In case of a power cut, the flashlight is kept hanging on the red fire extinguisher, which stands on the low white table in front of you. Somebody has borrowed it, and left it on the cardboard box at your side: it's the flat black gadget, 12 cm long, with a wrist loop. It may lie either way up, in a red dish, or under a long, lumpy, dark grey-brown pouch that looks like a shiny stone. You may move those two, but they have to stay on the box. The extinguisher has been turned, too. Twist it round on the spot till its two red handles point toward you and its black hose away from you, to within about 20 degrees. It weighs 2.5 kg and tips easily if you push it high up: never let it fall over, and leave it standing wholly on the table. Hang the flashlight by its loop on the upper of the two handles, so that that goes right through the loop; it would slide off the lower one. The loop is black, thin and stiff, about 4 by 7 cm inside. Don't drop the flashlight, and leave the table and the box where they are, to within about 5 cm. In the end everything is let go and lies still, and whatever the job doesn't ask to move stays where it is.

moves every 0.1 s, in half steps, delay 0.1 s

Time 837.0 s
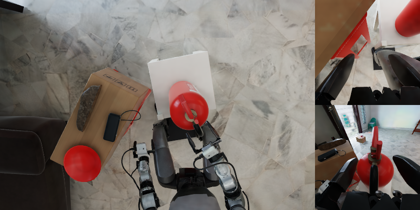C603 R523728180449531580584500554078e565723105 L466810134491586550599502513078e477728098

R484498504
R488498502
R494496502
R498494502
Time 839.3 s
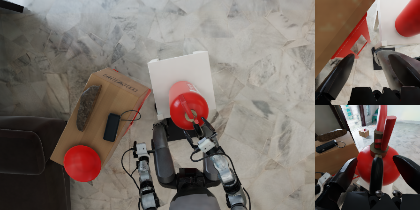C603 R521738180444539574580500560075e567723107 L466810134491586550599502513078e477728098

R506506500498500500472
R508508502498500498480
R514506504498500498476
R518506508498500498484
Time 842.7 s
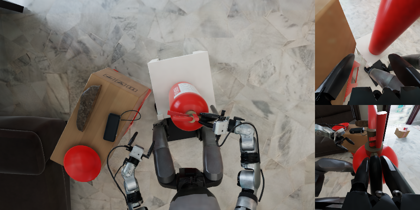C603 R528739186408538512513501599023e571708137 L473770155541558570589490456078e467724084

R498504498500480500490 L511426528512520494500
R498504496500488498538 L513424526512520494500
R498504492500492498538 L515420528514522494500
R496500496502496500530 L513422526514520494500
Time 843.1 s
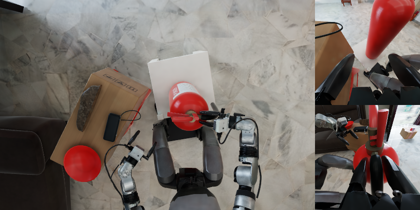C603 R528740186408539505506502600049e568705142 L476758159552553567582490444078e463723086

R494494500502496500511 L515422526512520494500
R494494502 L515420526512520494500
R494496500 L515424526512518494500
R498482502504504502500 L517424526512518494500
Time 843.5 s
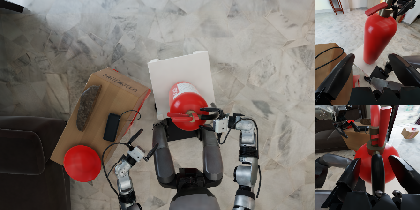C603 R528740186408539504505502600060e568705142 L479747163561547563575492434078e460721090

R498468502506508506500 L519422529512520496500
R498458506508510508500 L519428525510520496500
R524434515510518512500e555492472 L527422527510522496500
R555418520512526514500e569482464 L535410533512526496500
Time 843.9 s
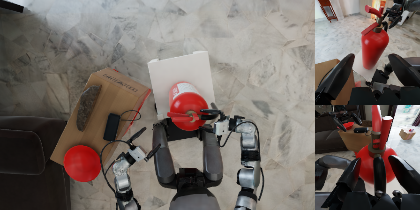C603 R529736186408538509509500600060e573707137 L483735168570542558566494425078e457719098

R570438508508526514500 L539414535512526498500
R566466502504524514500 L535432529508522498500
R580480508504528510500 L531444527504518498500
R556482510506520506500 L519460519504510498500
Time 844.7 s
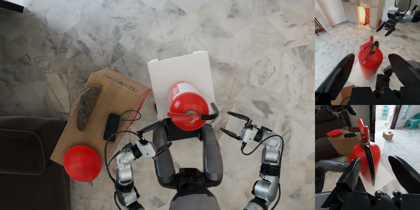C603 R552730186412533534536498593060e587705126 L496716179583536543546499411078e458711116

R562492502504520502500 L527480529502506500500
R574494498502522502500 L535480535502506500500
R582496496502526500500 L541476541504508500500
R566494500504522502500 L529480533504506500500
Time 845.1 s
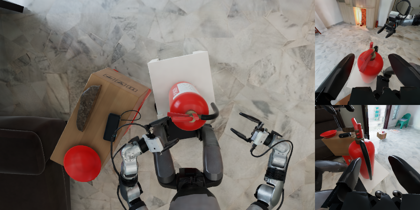C603 R564731185417532546548498588060e589705122 L504713185585536537540499409078e462708124

R540492501504514502500 L527486525504506500500
R524490503504508502500 L527486521504506502500
R514492500 L527484519504504502500
R514494502 L522484517504504502500
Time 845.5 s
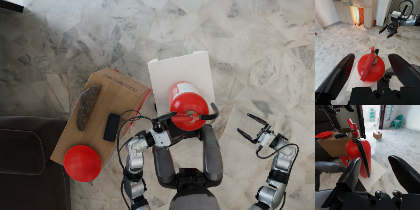C603 R567730185419531549551497586060e590704121 L509713188586537534537498407078e466706129

R514494502 L518482514
R514494502 L514482514506502500500
R508494502 L512480512506502500500
R506496500e508490500 L512480512506502500500
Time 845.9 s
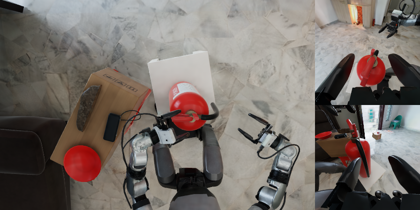C603 R569730185419531551552497585060e590704121 L512714189587539532535498406078e468704131

Re508490500 L512480510506502500500
L512480510506502500500
R498506498 L510478510506502500500
L506478510506500500500
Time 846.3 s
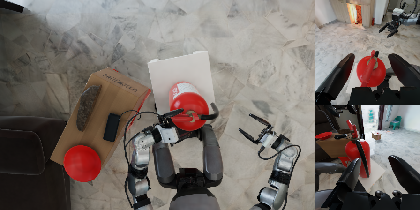C603 R569729185419530551553497585060e591703121 L514714190587540530534498406078e469703132

L504480508506500498500
L502478506508500498500
L502478506508500498500
L500478506508500498500
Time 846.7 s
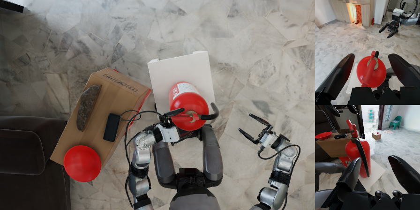C603 R569730185420530551553497585060e591703121 L515714190587540530534498406078e470703133

L500480506506500498500
L500482506
L498486504
L498492502
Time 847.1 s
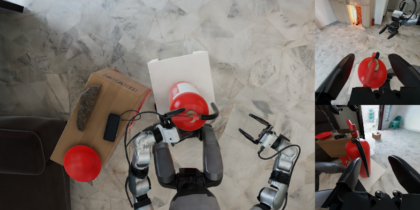C603 R569730185420531551553497585060e591703121 L515712191587539531534500406078e470702133

hold
hold
hold
hold
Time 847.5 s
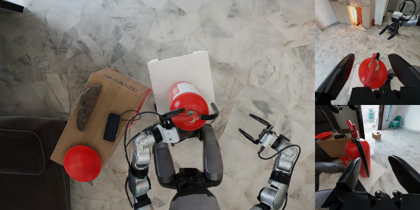C603 R569730185420531551553497585060e591703121 L515711191587539532534501406078e470702133

hold
L504504498e500500500
L512514494500506502500e498496502
L522528489498512502500e496492502
L526544485496514502500e496490504
L518554487494512502500e494490502
L508556492494506500500e492488502
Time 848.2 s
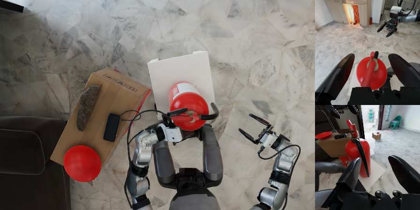C603 R569730185420531551553497585060e591703121 L518716190588541526528501404078e469701133

L494552500496498500500e492488502
L482548505498492498500e490492500
L478538509498490498500e492494500
L482524509500490498500e496496500
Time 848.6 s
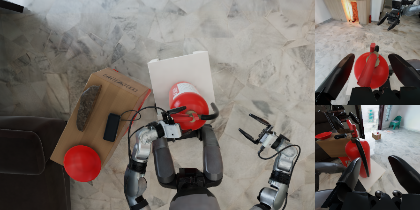C603 R569730185420531551553497585060e591703121 L516725190587542526529499404078e467699134

L488512506500494500500e498498500
L494504504
hold
hold
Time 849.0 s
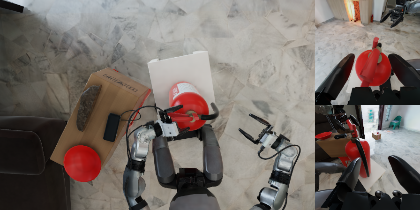C603 R569730185420531551553497585060e591703121 L514727191586542528531500405078e467698133

hold
hold
hold
hold
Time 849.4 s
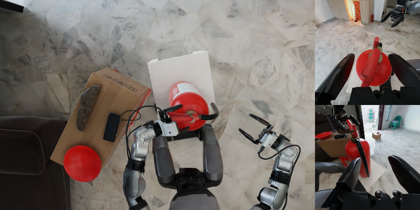C603 R569730185420531551553497585060e591703121 L514727191586542529532500405078e467698134

hold
L502500500498500498482
L502500500498500496482
L502498500500498498472
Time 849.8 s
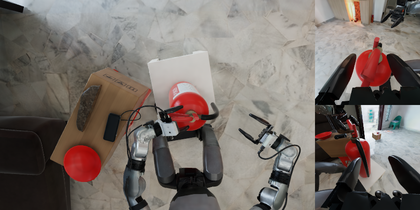C603 R569730185420531551553497585060e591703121 L514727191586542528532499405062e467698134

L500498500500498498481
L502500500500500498490
hold
hold
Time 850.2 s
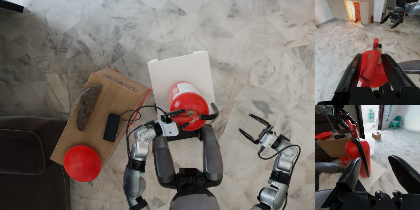C603 R569730185420531551553497585060e591703121 L515727191587541528531498405043e467698134

hold
hold
L502500492500498500490
L505500482500498500490
L509500478500498500462
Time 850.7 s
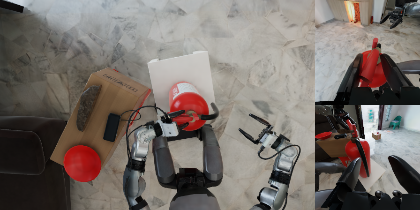C603 R569730185420531551553497585060e591703121 L515727190587540529532499405038e466699133

L513500474498500500464
L510498486500482502473
L500500496500466502483
L504500492500460502482
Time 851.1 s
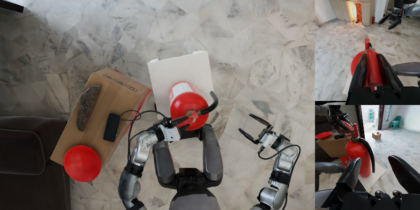C603 R569730185420531551553497585060e591703121 L516727186585540533537498407019e461700129

L506500494500458502482
L504498496500456502490
L502498498500456502490
L500498498500454502490
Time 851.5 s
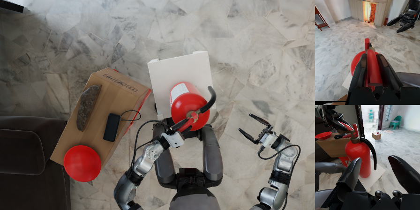C603 R569730185420531551553497585060e591703121 L518727185574540553559498419019e457703124

L498498500500454502490
L498498500500454502490
L498498500500454502490
L498498500502454502490
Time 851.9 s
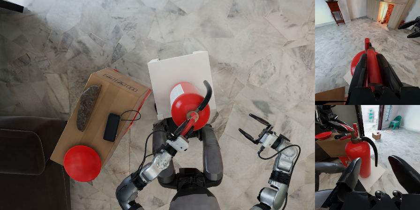C603 R569730185420531551553497585060e591703121 L519727184557541571578498438019e459707122

L496498500502454502490
L496498500502454502490
L496498500500454502490
L496498502502454504490
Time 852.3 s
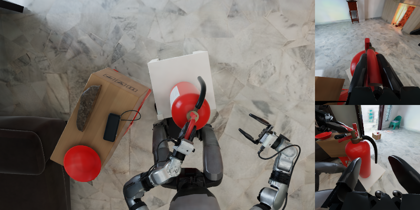C603 R569730185420531551553497585060e591703121 L520727183537542583592498461019e465713121

L496498502502454504490
L494498504502452504490
L494496504504452504490
L492496504504450504490
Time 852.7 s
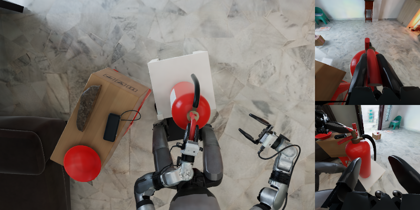C603 R569730185420531551553497585060e591703121 L521727183514543589599498486019e475717122

L492496504504450504490
L492496502504468504532
L490496502504484506532
L498496500504496502525
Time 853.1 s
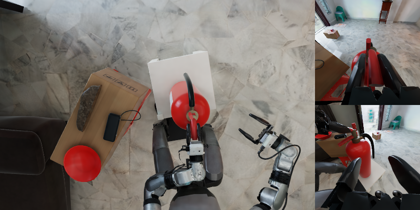C603 R569730185420531551553497585060e591703121 L519727184490542590599500511044e485719122

L506498498504500502507
L508496496
L510496496
L508498496
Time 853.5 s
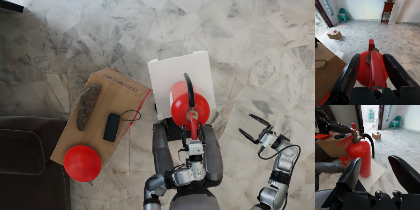C603 R569730185420531551553497585060e591703121 L519726184489541590599501512050e485719122

L506500496
L504500498
hold
hold
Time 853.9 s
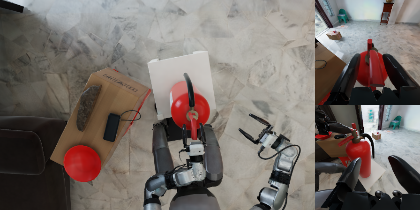C603 R569730185420531551553497585060e591703121 L520726184489541591599501511050e485719122

hold
L494458504506510492528
L486418508512520484528
L460434513506524486515
L440474514498522494500
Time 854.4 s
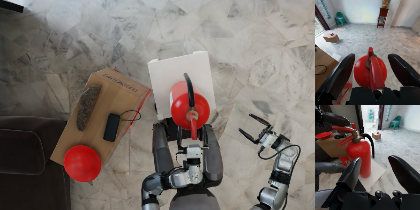C603 R569730185420531551553497585060e591703121 L518718185497536593600496505076e480717123

L428502516492518500500
L430514512490516500500
L430524508486512500500
L428528506486510502500
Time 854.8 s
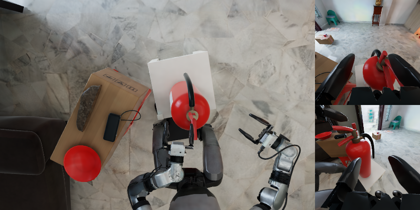C603 R569730185420531551553497585060e591703121 L503720187507541591600497494077e466714121

L452518505490506500500
L446520504490504500500
L434524502488504502500
L416528502486504504500
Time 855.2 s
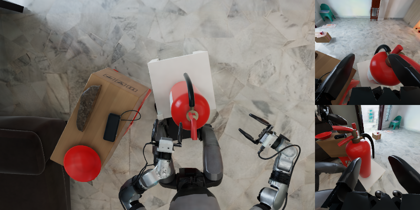C603 R569730185420531551553497585060e591703121 L496724187511547588599497489077e459712118

L444518502490502502500
L442516500490502502500
L432520498488502502500
L412526496484502504500
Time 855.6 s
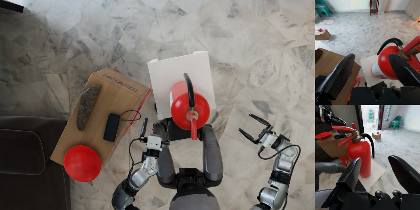C603 R569730185420531551553497585060e591703121 L484729187512554583599500486077e453708113

L438516498490500502500
L436514494490500502500
L426514492488500502500
L406518489486498506500
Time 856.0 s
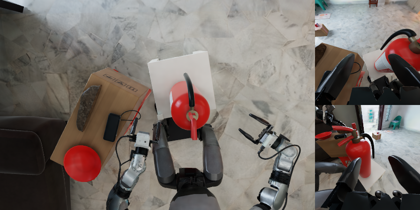C603 R569730185420531551553497585060e591703121 L474734185514562578598499482077e448704110

L434510494490498502500
L434508490490498504500
L424512484488498504500
L406516481486498506500
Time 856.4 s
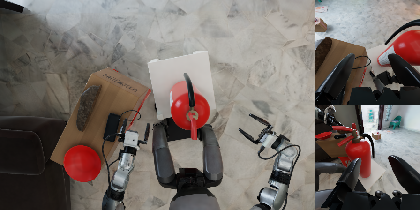C603 R569730185420531551553497585060e591703121 L465737183515567573598499481077e446700108

L432508488490496504500
L432506486490496504500
L427508480488496504500
L411512475486496506500
